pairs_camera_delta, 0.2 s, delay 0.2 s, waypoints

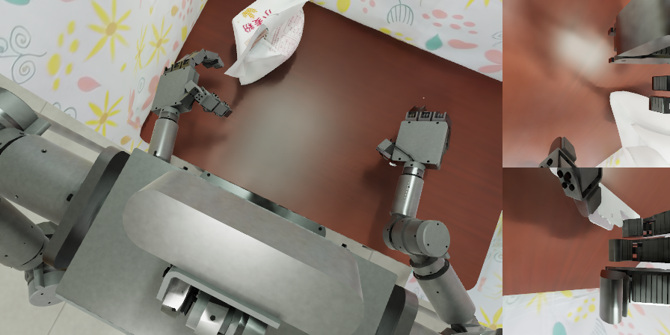R 428 -63 869, 44 17 88, -64 75 17, 28, tips -59 -68 135, -70 -117 137, -33 -102 108, -6 -90 64. L -90 -187 864, 72 25 65, -25 -78 57, 124, tips -62 49 146, -92 188 127, -71 214 122, -11 105 33. Camera 932, 0 -17 -99

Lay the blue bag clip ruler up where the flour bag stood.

R: position x=-16 y=-25 z=-13 rotation rx=-2.0 ry=+4.3 rz=-4.8 grip=-4 thumb thumb_x=+0 thumb_y=+1 thumb_z=+1 index index_x=+0 index_y=+1 index_z=+0 middle middle_x=+0 middle_y=+0 middle_z=+0 ring ring_x=+0 ring_y=+0 ring_z=+0 | L: position x=+0 y=+0 z=+0 grip=+1 thumb thumb_x=+0 thumb_y=+2 thumb_z=+0 index index_x=-1 index_y=+2 index_z=-1 middle middle_x=+1 middle_y=-1 middle_z=+1 ring ring_x=+0 ring_y=+0 ring_z=+0
